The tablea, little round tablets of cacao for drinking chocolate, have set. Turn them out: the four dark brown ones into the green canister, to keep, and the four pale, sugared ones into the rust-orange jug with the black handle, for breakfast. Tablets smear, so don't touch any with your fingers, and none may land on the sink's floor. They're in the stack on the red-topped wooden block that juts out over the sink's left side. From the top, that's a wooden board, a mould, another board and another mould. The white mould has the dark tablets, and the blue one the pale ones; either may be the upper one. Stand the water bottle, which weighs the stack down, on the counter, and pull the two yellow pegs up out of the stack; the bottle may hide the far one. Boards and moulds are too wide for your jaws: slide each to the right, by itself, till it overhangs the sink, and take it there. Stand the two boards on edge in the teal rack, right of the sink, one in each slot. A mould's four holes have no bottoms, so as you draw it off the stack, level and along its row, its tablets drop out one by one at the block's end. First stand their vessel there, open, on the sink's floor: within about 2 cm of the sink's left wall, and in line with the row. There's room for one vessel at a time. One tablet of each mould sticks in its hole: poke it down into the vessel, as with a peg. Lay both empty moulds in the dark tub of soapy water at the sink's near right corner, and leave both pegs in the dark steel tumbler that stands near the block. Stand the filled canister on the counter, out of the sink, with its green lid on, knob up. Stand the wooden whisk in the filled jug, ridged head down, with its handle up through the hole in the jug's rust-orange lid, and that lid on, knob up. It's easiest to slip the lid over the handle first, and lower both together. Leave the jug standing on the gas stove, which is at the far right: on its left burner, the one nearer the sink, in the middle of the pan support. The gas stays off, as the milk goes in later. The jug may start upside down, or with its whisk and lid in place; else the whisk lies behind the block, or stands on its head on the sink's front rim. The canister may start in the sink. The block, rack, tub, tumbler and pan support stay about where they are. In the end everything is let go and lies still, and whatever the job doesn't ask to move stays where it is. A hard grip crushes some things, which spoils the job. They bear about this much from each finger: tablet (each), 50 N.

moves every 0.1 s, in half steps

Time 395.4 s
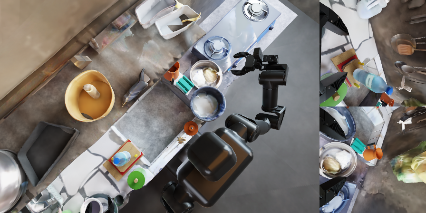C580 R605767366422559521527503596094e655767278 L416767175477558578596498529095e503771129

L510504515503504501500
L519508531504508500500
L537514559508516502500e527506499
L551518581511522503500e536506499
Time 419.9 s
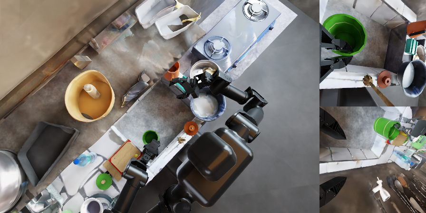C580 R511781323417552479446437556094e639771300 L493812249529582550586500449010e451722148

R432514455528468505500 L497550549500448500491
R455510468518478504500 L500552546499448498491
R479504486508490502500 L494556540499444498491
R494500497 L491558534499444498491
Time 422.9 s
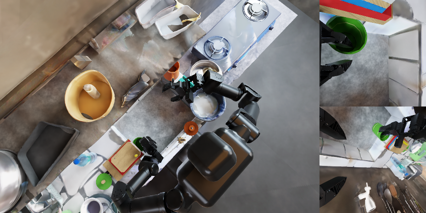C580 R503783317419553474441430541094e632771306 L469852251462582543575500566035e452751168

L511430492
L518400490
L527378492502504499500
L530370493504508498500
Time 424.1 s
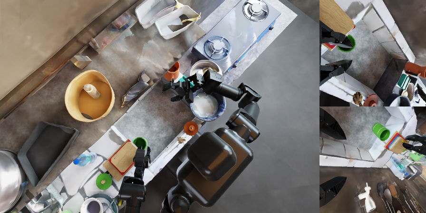C580 R503783317419553474441430541094e632771306 L472800237509579561599499487035e473724122

L424480407505538502500e602492433
L412504393504522500500e595492445
L429518409502506499505e566494466
L455520443501498497505
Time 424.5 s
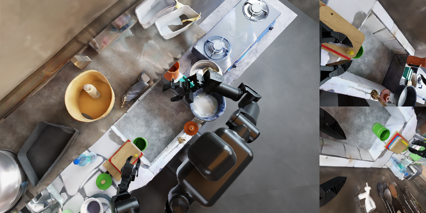C580 R503783317419553474441430541094e632771306 L458799221517577562596501473037e488723113

L485510476
L493506488
L503502496
L501502497
hold
L501502497
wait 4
L501510506
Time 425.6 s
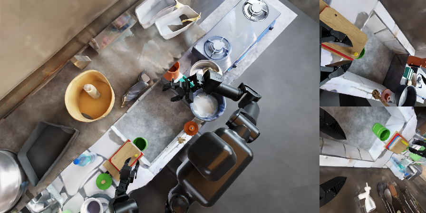C580 R503783317419553474441430541094e632771306 L457801219517576562596500473039e488723113

L505520513
L509532525
L510538531
L510534526
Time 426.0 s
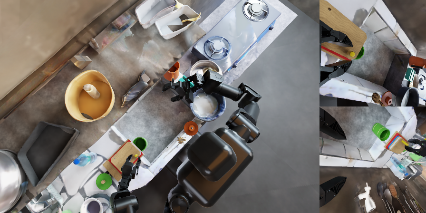C580 R503783317419553474441430541094e632771306 L459807224517577562596500473039e483724115

L507526521
L502512512500500500461
L501502506500500500461
L499498503500500500470
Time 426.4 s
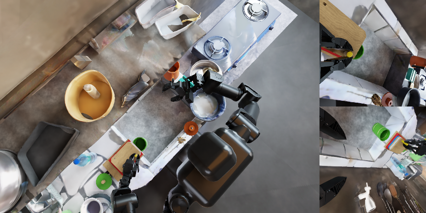C580 R503783317419553474441430541094e632771306 L459809225518577562596500473016e480725117

L499498503501500502485
L499498503501500502485
L499498503500500500485
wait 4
R488506486505494504500 L501480502
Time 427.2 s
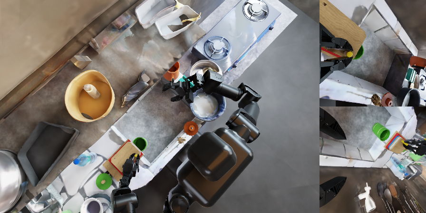C580 R503783317419552474441429540094e631771306 L459809225517577562596500473016e480725117

R478512473511488508500 L501460502
R459524445519478514500 L499428503
R442532427525468521500 L498408501
R430542410528462526500 L473412488502490504490
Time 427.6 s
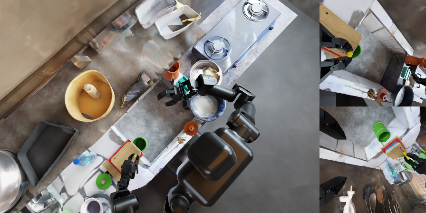C580 R494788305418547467446417517094e624775307 L459795225517577562597499474016e485724114

R424544407532460528500 L444428473502476504490
R423546401532460528500 L406462449501458502490
R421544402530460529500 L382486435501448502490
R427548401521466530490 L369500424500442500490
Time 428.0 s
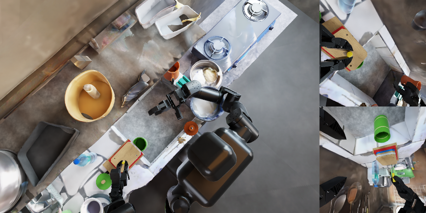C580 R478797286419537454466407484094e606780306 L440788215498577564600500504016e492726111

R430552402511470528490 L373498426500444500490e517528498
R438562399497478527474 L403510444500456500490e509530500
R442564402485486527478 L434522463503466501490
R453570407474490523466 L476534486502478499490
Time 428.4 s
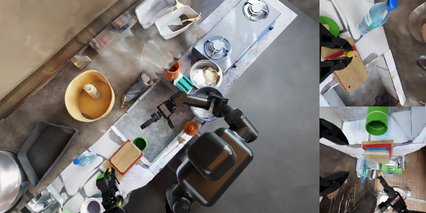C580 R465808266421517442490402485068e591785299 L422791205478576561594501533016e494730111

R457566414470494521475 L503538501499486498490
R469552439477496513476 L522524520
R481536458485498506487 L528510526
R490518485495500503493 L530502529
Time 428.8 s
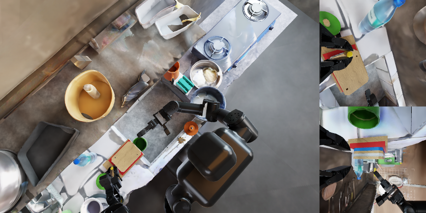C580 R460816255421500438500400500042e581786293 L425795208476577560593500537016e494732111

R496510493e493492516 L532502530
Re498490522 L530500529
R502504499 L527500529
R503502496 L518502515
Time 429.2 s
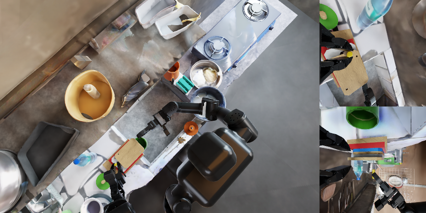C580 R459817254421500438500400500041e581785294 L430795213476576560593500537016e492732112

L508502507
hold
hold
hold
hold
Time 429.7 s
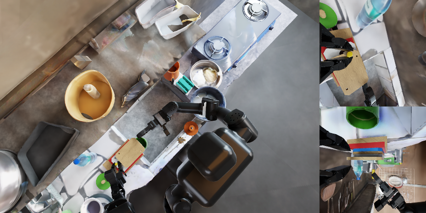C580 R459817254421500438500400500041e580785294 L431795214476576560593500537016e492733112

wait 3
R490500485 L497488495
R478498469 L492476490500502500490
R471498456 L493464495501506502490
R472498458 L495464498501510502490
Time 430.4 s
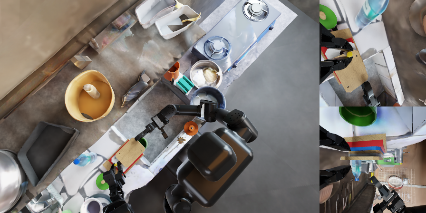C580 R455817249421500438500400500041e578785292 L431790213479577561594499533016e492732112

R482500476500500500460e481494499 L497478499501508502490
R493498492498500501460e490494508 L496492497
R500502500500498500469
R501504502500500500489
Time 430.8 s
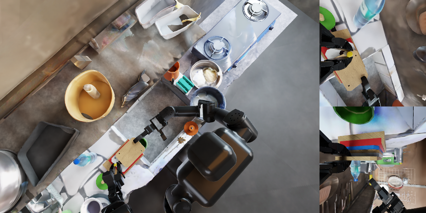C580 R454817246421500438500400500010e576785292 L431788213480576562595500531016e492731112

R498500501500500500491
R500500500500500500491
R500500500500500500491
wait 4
R511488512
R522478524
R546464555505500497491
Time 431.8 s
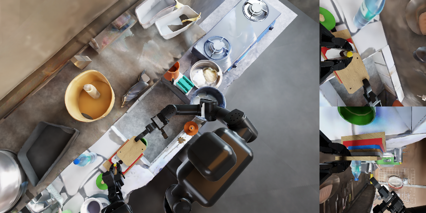C580 R457815250422502438499400499010e581784295 L431788213480576562595500531016e492731112

R561454574510500492491
R574446594515500490491
R580442595516500487491e589464570
R582438599521500484491
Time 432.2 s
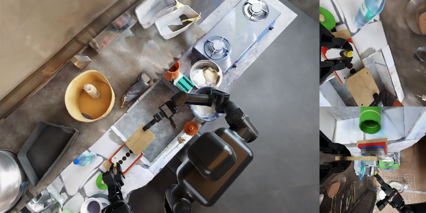C580 R473806269422517439487401489010e597779307 L431788213480576562595500531016e492731112

R582438596523498480491
R578428596529498475491
R575428596536496469491
R573422592539496467491
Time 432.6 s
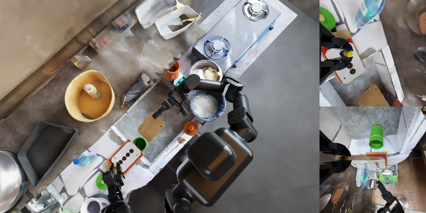C580 R490794289431547445466412468010e610765321 L431788213480576562595500531016e492731112

R573422595542496464491
R573422597542496464491e509418550
R573426597542496464491e500424541
R574434598541496466491
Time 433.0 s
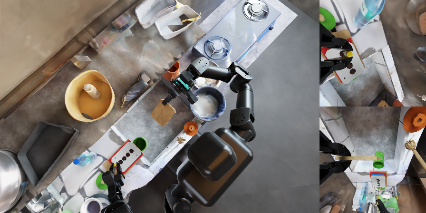C580 R506781308451578462445438444010e612749331 L431788213480576562595500531016e492731112

R575438603539498467491
R577452606536500469491
R579458607532500471491
R583466610529500473491
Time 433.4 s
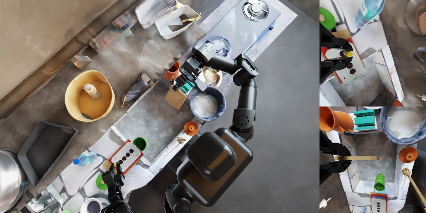C580 R523772330472594483435468432010e613736335 L431788213480576562595500531016e492731112

R581468611529500475491
R579488612528502476491
R577504611524502478491
R561540599517506481491
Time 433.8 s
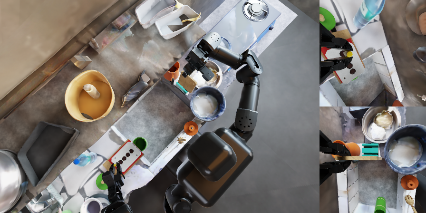C580 R539772352488599501431493428010e614729337 L431788213480576562595500531016e492731112

R547564590514508488491
R529562557505506493491e498500501
R517544534502504495491e498492501
R508516518
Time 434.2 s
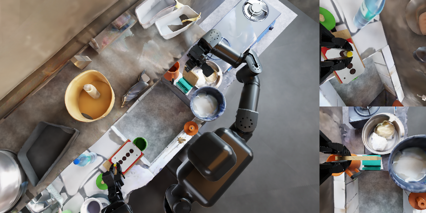C580 R545782363494600507428500431010e613729337 L431788213480576562595500531016e492731112

R504504507
hold
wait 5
R495510498
R491522496501498502491
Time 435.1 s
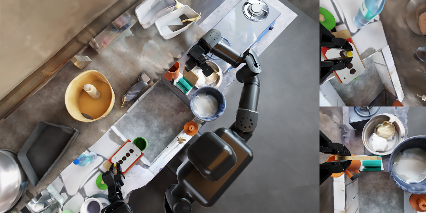C580 R545783364494600507428500431010e613728337 L431788213480576562595500531016e492731112

R494528497
R498524496e501494502
R499530498e501494502
R504534503
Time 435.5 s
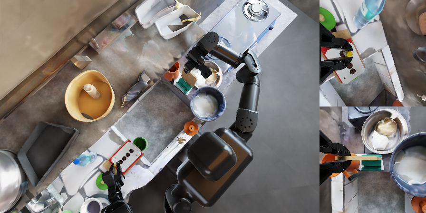C580 R543788363493599507429500430010e613729337 L431788213480576562595500531016e492731112

R503538501
R502536499
R502520499499500498519
R502508499499500498519
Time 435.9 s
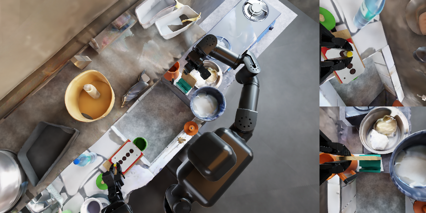C580 R544795364494600507429500430016e613731336 L431788213480576562595500531016e492731112

R500502500500500500517
R500502500500500500507
hold
hold
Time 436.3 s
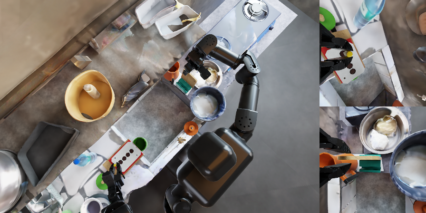C580 R544795364494600507429500430028e613731336 L431788213480576562595500531016e492731112

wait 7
R500480500 L489500488
R500458500 L477500479
R481436483495500507500 L459504459
R469426464490502515500 L451506447
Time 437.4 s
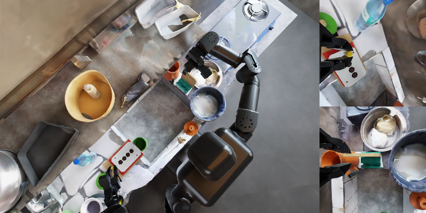C580 R541786360490599503429495430028e614729337 L425788208480576562595500530016e493731111

R439460431480504527500 L465526462497492499490
R420498405475504537500 L488544486500490500490
R414518390471504539500 L505548502501494497490
R414516390470504537500 L502544499499494498490
